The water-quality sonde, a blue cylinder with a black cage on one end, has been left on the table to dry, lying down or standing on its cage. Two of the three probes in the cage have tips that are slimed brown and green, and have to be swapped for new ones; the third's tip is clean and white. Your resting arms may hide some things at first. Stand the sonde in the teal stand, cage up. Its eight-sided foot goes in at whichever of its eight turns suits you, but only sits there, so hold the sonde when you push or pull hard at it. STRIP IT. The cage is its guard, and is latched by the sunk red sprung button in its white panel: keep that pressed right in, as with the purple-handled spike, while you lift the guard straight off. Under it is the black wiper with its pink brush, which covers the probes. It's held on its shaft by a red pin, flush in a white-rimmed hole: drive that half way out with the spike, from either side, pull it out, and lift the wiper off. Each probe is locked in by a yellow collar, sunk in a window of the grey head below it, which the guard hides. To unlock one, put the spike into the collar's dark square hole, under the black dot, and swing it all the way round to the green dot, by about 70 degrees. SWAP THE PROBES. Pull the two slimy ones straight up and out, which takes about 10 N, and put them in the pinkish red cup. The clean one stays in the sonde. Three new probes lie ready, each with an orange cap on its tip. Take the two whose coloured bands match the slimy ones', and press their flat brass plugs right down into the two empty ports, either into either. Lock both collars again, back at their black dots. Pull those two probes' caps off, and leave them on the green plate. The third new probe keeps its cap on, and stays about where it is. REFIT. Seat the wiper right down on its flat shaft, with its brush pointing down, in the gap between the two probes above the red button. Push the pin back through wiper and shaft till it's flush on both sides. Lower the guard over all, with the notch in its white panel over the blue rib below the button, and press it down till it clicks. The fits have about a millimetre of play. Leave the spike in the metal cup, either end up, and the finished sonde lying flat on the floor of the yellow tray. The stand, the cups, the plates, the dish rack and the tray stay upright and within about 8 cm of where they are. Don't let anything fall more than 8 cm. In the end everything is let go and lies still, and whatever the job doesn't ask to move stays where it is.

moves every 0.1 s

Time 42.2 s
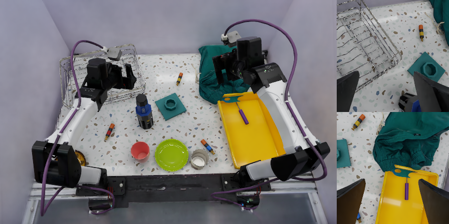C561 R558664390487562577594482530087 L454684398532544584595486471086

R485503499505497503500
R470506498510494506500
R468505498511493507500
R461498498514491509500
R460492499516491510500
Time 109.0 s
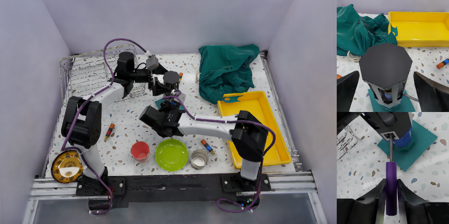C561 R496710369507554584590532472017 L503688395599512511511499401086

R503496506502502501490 L511497503
R503496506502502501490 L512497502500501499500
R503496506502503501490 L512498502
R503496506502503501490 L511498502
R503496506502502501490 L508498501
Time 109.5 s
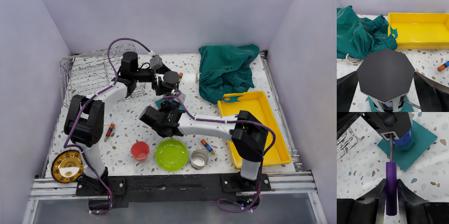C561 R496710369507554584590532472017 L507688395599512510510498401086

R503496506502503501490 L505496501
R502496506502502501490 L503496501
R503496506502502501490 L503496501
R503496506502503501490 L503496501
R503496506502503501490 L503496501
R503496506502502501490 L502496501
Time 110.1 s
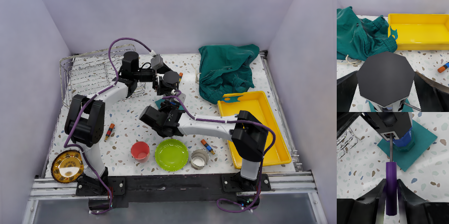C561 R496710369507554584590532472017 L507687395599511510510499401086

R503496506502502501490 L502498501
R503496506502503501490
R503496506502503501490
R503496506502503501490
R503496506502502501490
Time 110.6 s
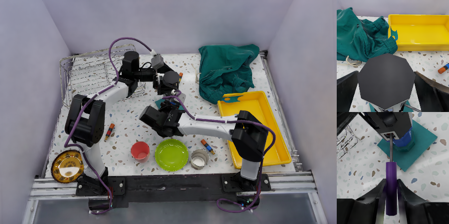C561 R496710369507554584590532472017 L508687396599511510510499401086

R503496506502503501490
R503496506502503501490
R503496506502502501490 L500500499500500500460
R503496506502503501490 L499500499500500500460
R503496506502503501490 L499500500500500500460
R503496506502503501490 L499500500501500500460
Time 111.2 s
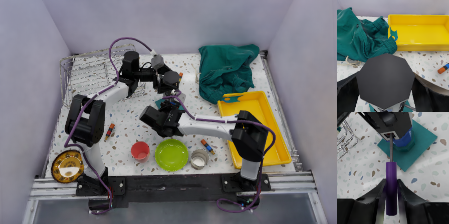C561 R496710369507554584590532472017 L508687395599511510510499401073

R503496506502503501490 L499500500501500500460
R503496506502503501490 L499500500501500500460
R503496506502503501490 L500491499503501499490
R503496506502503501490 L500482499505501498490
R503496506502503501490 L500479499505501498490
R503496506502503501490 L500476498504501499490
R503496506502503501490 L500474498503501499490
R503496506502503501490 L499473497502501499490
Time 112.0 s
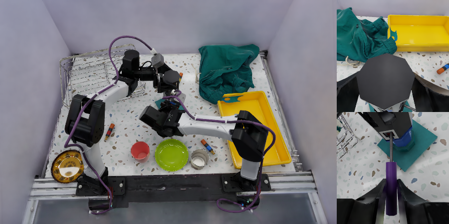C561 R496710369507554584590532472017 L508686396599511510510497401073

R503496506502503501490 L499469498502500500490
R503496506502502501490 L499464499
R503496506502503501490 L499466498
R503496506502503501490 L498471497504500499490
R503496506502503501490 L498477496504500499490
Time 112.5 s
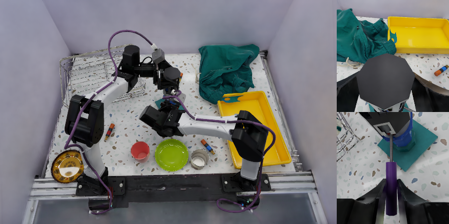C561 R496710369507554584590533472017 L508682396599513510510495401073

R503496506502503501490 L498479496504500499490
R503496506502503501490 L498479496505500499490
R503496506502503501490 L498479496505500498490
R503496506502503501490 L498480496505500498490
R503496506502503501490 L499484497503501499490
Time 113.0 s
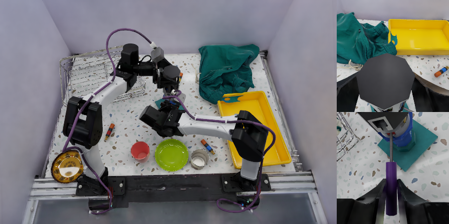C561 R496710369507554584590533472017 L508679396599512510511497401073

R503496506502503501490 L499493498
R503496506502503501490
R503496506502503501490 L500507499
R503496506502503501490 L500508499
R503496506502503501490 L500507499
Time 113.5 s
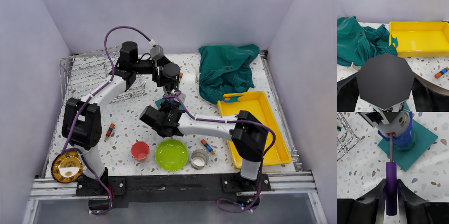C561 R496710369507554584590533472017 L508675396599511511511500401073

R503496506502503501490 L500506499
R503496506502503501490 L500506499
R503496506502503501490 L500506500
R503496506502503501490 L500506500
R503496506502503501490 L500506500
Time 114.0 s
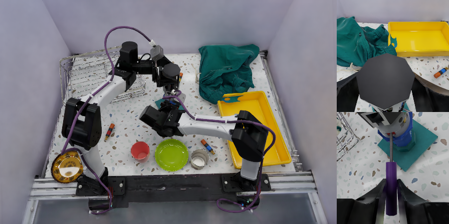C561 R496710369507554584590533472017 L508675395599511510510500400073

R503496506502503501490 L500506500
R503496506502503501490 L500506501
R503496506502503501490 L500506501
R503496506502503501490 L500506501
R503496506502503501490 L500505501
R503496506502503501490 L500504500
R503496506502503501490 L500502500
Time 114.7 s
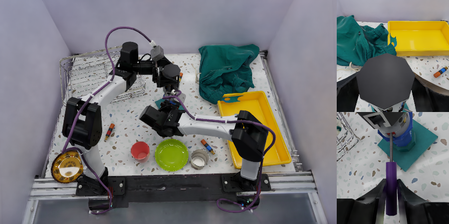C561 R496710369507554584590533472017 L508676395599511509510499400073

R503496506502503501490
R503496506502503501490
R503496506502503501490
R503497496502504500490 L498488496500497499490
R503497486502505500490 L496477493501495499490
R498497477502505500490 L495464492500495500490
R493496470502503499490 L495450491498496500490
R491493476503501499490 L496437492
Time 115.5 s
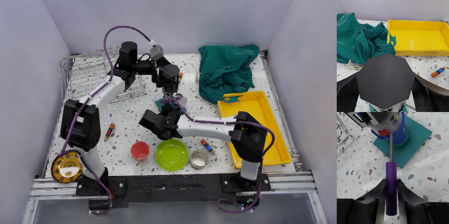C561 R497711366510554583589533468017 L507675394599513511512497401073

R487492483 L498428495
R490492490 L498428497502497499490
R491492492 L497431499502496499490
R490493492 L497444499502495499490
R490493492 L498459514502489499490
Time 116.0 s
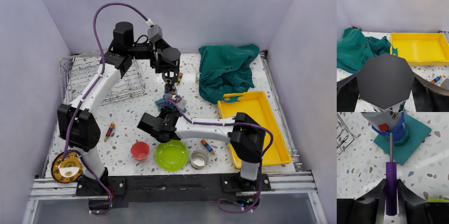C561 R497710364511553584589533468017 L507652395599511513513500401073

R490493492 L499474529501484500490
R490493492 L500479536502481500490
R492494492 L501484545503479500490
R495497494 L500491548502477500490
R499499497 L501492548503478499490
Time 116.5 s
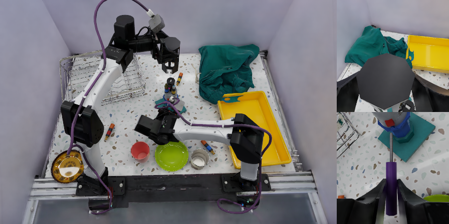C561 R494709362509552585589534469017 L507651408594513531531502405073

L500494550504476498490
L499494551506475497490
L498488545507478497490
L496488545509477495490
L493489544510476495490
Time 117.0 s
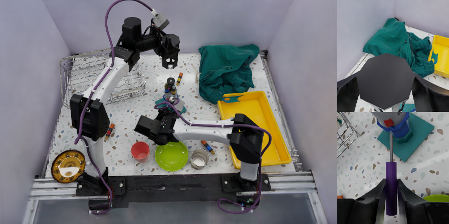C561 R494709362510552585589534469017 L506659423584516552552502415073

L493488540510478494490
L492498539509478494490
L491510539507477495490
L491513536506478495490
L490515535506477495490
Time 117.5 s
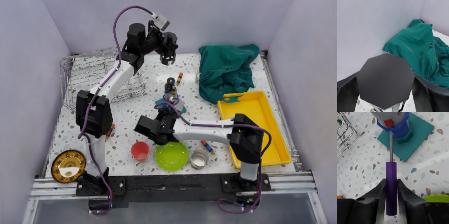C561 R494709362510552585589534469017 L503668435570514570570505429073

L489512535507476494490
L488505531508478493490
L487507529509479493490
L486510527509480492490
L485512526510480492490
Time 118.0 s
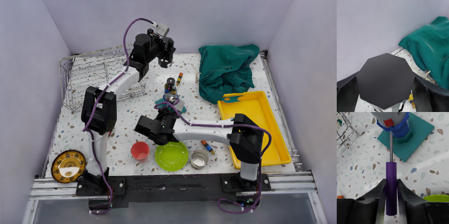C561 R494709362510552585589534469017 L499682444555514583583505444073

L486515523509481492490
L486517521509481493490
L486515519509481493490
L489502515509485493490
L491503513509487493490
